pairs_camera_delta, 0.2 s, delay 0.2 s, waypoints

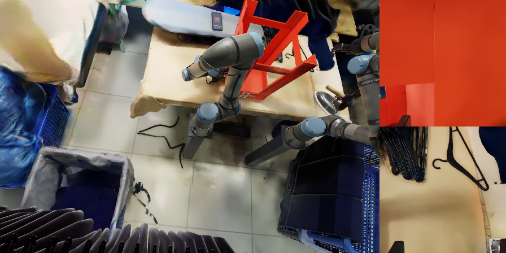R 849 -423 1186, -7 -14 99, 99 13 8, 88. L 304 -359 1503, 80 21 57, -60 29 74, 87. Camera 1262, 12 -37 -92

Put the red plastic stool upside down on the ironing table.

R: grip=+1 | L: position x=-21 y=-6 z=-19 rotation rx=+0.0 ry=+0.0 rz=-0.1 grip=+1
